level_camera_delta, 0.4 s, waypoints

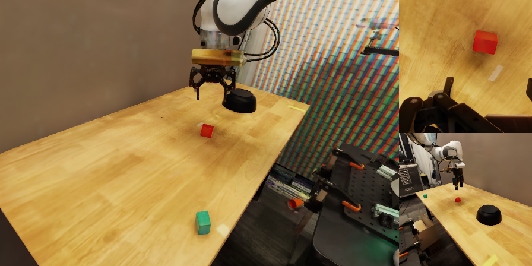R 69 268 642, 8 100 1, -99 8 9, 82. Camera 394, 6 53 84, 99 -11 0

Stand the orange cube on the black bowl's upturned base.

R502564475499511509501
